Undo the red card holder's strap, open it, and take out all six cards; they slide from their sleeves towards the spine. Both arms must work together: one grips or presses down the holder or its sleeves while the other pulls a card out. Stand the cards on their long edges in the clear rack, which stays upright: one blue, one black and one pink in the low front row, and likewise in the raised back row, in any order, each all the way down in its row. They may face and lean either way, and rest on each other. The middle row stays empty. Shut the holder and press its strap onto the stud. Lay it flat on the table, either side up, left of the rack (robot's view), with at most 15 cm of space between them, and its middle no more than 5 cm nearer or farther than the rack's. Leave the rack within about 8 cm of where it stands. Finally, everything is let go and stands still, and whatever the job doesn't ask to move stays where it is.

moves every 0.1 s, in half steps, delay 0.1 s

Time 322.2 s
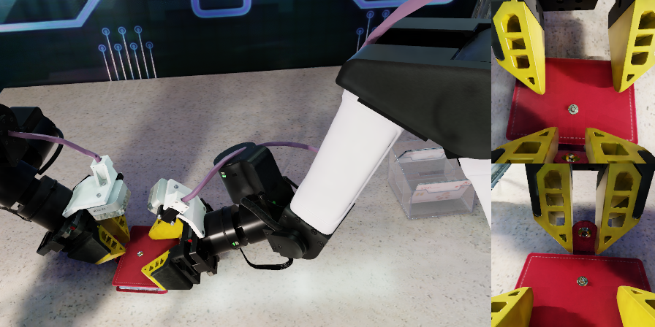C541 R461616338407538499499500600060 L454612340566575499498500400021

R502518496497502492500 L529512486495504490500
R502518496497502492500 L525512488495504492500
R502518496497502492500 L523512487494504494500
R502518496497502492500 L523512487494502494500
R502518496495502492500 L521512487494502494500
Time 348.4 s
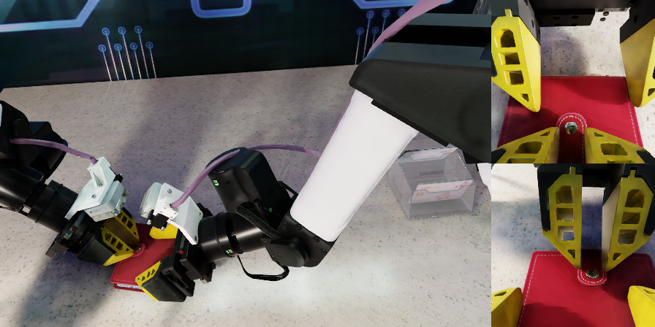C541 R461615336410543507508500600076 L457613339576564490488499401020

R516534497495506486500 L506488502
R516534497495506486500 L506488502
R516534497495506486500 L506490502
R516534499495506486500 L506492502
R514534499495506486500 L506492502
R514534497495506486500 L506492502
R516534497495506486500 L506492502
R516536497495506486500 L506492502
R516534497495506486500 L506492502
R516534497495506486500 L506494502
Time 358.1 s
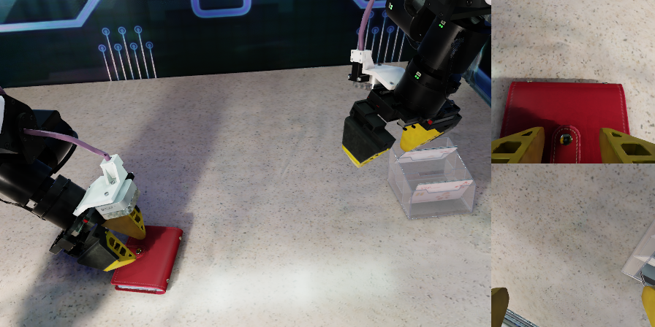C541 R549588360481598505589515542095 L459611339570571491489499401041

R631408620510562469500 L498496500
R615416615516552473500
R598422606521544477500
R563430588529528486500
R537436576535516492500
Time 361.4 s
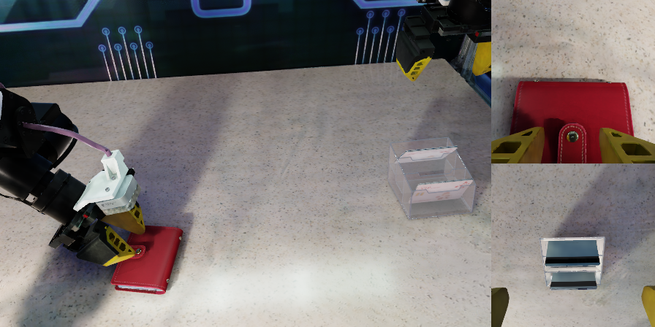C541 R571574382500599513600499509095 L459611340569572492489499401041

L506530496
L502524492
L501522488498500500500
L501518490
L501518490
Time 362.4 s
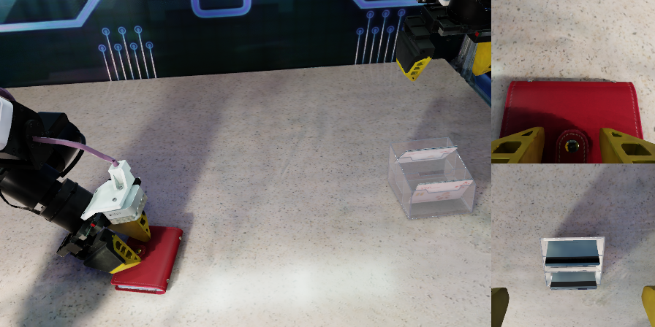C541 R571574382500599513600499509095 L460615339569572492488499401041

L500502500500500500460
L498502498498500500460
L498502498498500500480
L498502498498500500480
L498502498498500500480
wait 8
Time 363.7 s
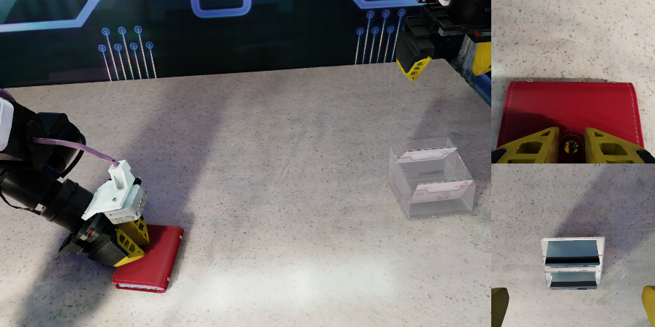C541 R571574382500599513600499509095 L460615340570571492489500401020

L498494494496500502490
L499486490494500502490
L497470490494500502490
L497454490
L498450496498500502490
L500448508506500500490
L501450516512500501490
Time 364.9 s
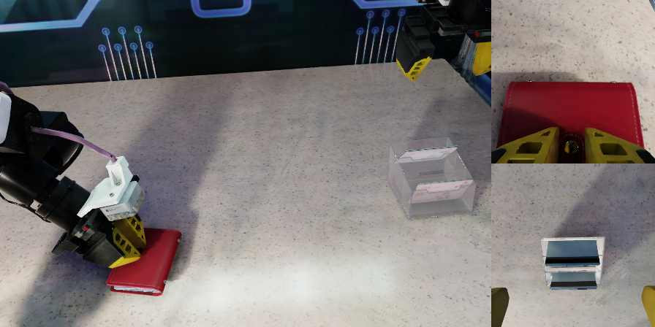C541 R571574382500599513600499509095 L460612337569571487489493401020

L501466518512500501490
L499480510508500500490
L498496500
L498502496
L498504498
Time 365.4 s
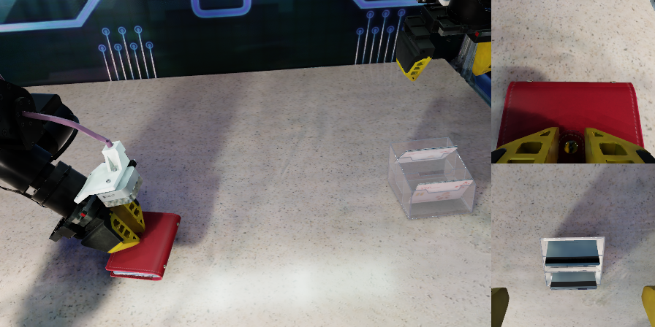C541 R571574382500599513600499509095 L460607339569572491489499401020

hold
hold
L517502515500494500490
L536502532500486500490
L577500555500482500490
L609498579504478498490
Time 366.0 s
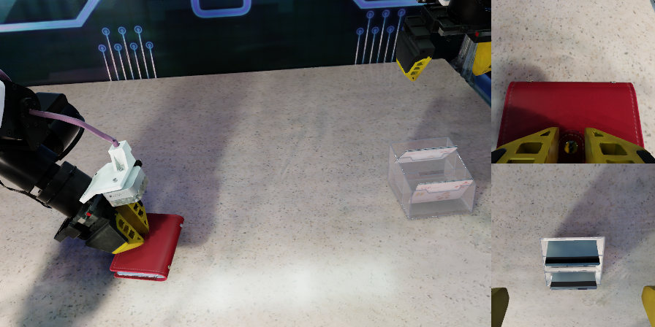C541 R571574382500599513600499509095 L464607340568572491491496400020

L632498594506478496490
L642504601504476496490
L642510601502474498490
L644510599502474498490
L646508599504476498490
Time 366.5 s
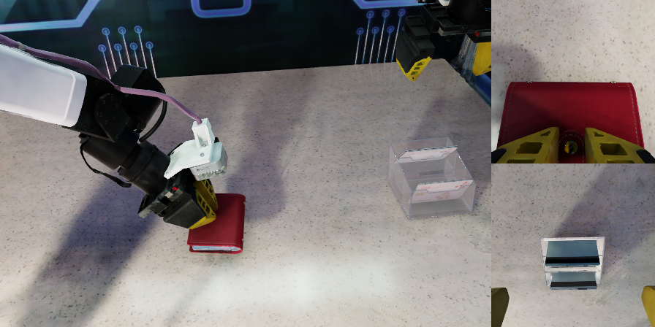C541 R571574382500599513600499509095 L491607351568573495498495400020

L646510599504476498490
L637510593506480496490
L625510584508482497490
L590510566508486495490
L565510552510490495490
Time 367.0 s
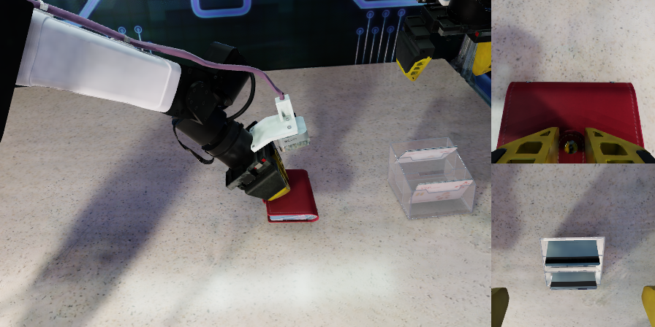C541 R571574382500599513600499509095 L514607363567574499505495400020

L536514540508494495490
L526520538510496493490
L522530533510496493490
L522538531510496493490
L520546529510496495490
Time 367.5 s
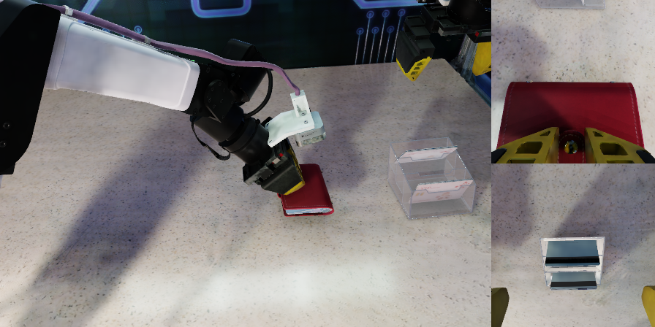C541 R571574382500599513600499509095 L519608366568573502507496400020

L516554525508498495490
L513554519506498496490
L511552515506498496490
L509542515506498496490
L511536515506498496490
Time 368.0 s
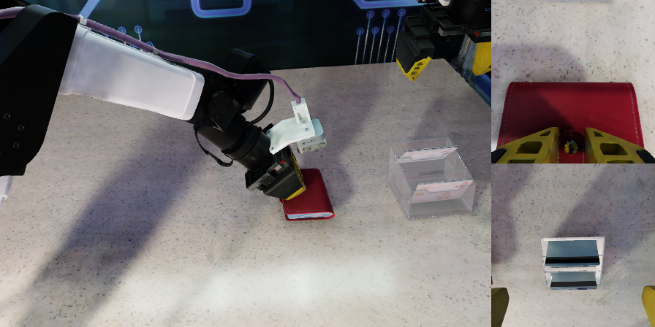C541 R571574382500599513600499509095 L519612366568573502507496400020

L511532517506498496490
L511532517506498496490
L511532517506498496490
L511532517506498496490
L509526515506498496490
L507514512506498496490
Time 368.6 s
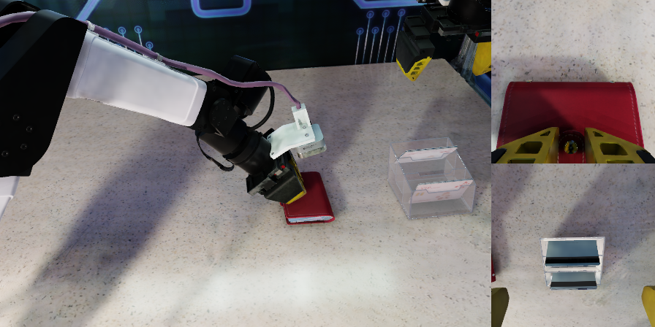C541 R571574382500599513600499509095 L520614367569573503507497400020

L503512508
L502512504
L500510502
L498510498
L498510498
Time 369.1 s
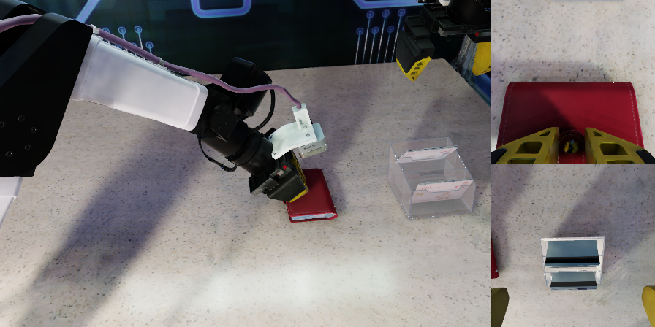C541 R571574382500599513600499509095 L521615369570571505508499400020

L498510498
L498510498
L498510498
L498510498
L498510498
L498508498
L498508498
L498508498500500502527
L498508498500500502527
L498508498500500504522
L492508500
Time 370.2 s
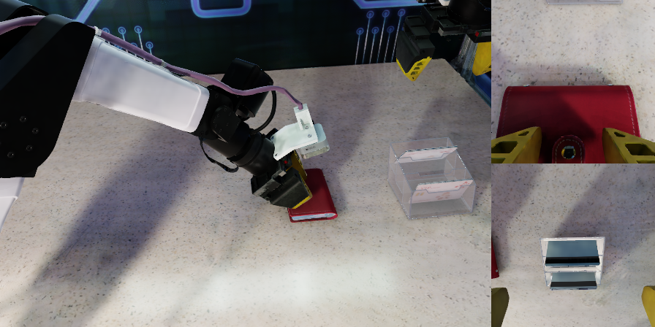C541 R571574382500599513600499509095 L521615368571571505507500400045

L490508499
L492508498
L492508498
L492508496496500504500
L488502493494500506500
L487496489494500508500
L475472486491500509511
L461450482491502513511
L441420486493500514540
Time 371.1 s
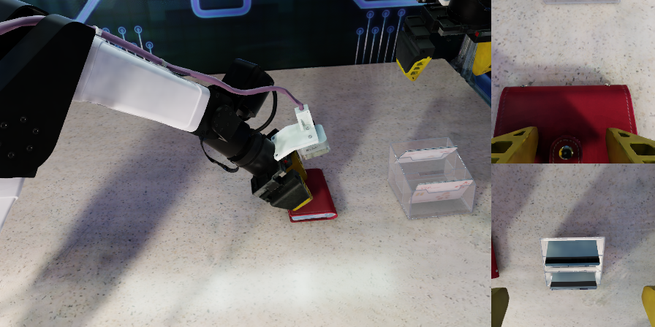C541 R571574382500599513600499509095 L521615367569572503505499400055

L424392491495498514540
L434384506500496506524
L456376523508494495500
L488380525515498487500
L513378523519502481500
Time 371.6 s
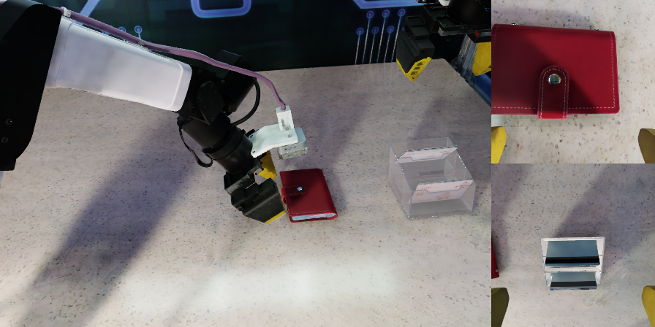C541 R571574382500599513600499509095 L508614364557582498510490401094

L521376523521504477500
L525374524522506475500
L525376524522506473500
L526376526522506473500
L525384522522504475500
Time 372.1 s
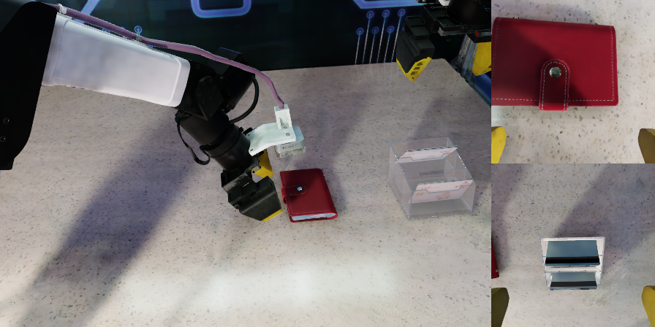C541 R571574382500599513600499509095 L508612365557582498510491401094

L517406515515504479500
L510440507509502487500
L504474504504502492500
hold
L500508500
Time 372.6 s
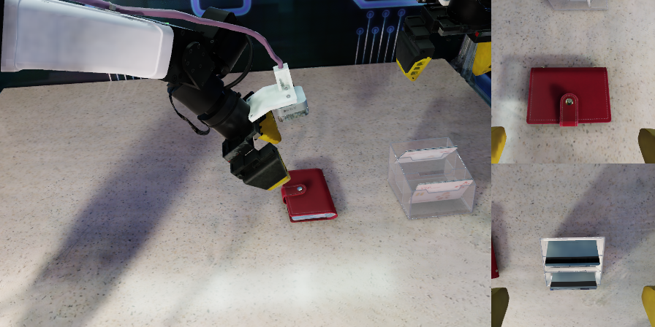C541 R571574382500599513600499509095 L511598367565576504507499400094

L500508500
L500508500
L500508500
L500508500
L500508502
L500508500
L498508500
L498508498
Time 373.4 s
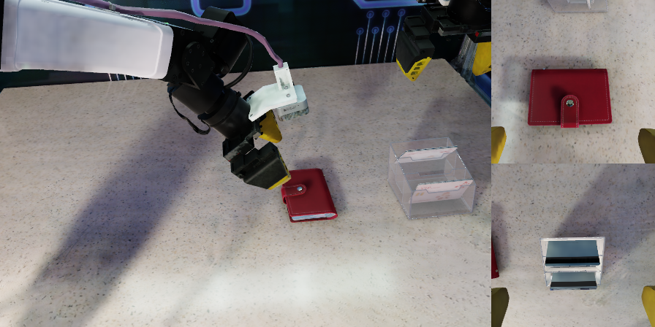C541 R571574382500599513600499509095 L511598368566575504507499400094

L498508498
L498508498
L498506500
L498506500
L500504500
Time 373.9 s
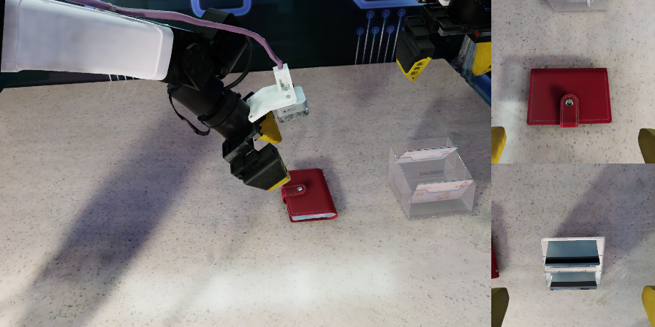C541 R571574382500599513600499509095 L511598367565576504507499400094

hold
hold
hold
hold
hold
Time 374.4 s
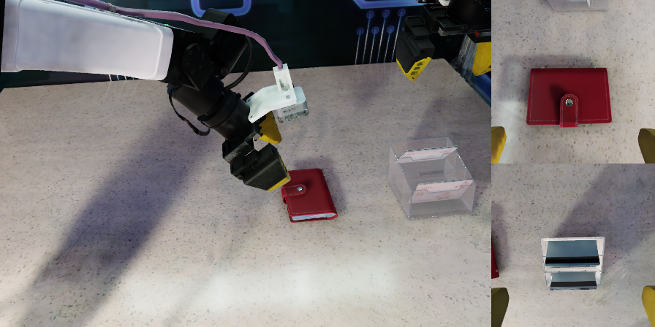C541 R571574382500599513600499509095 L511598367565576504507499400095

hold
hold
hold
hold
hold
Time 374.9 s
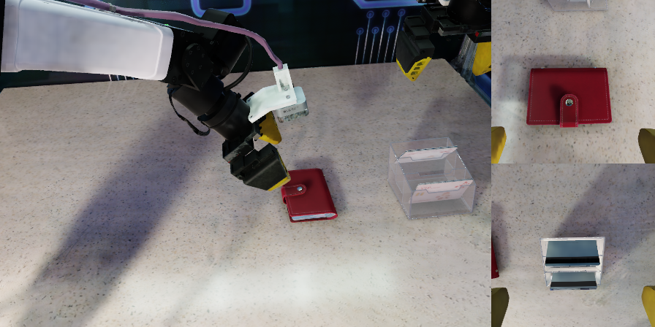C541 R571574382500599513600499509095 L511598367565576504507499400095

done
